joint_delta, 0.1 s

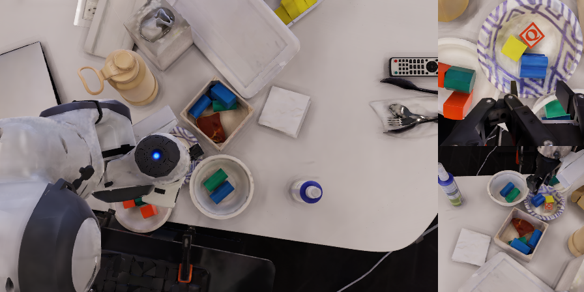R joints 16 34 -9 -146 74 175 72, 358 -49 92, -1 0 -100, 65 -76 -1, 50. Camera 338 -153 1177, 8 1 -100, 17 -98 0

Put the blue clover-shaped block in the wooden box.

R492517507517504501494499
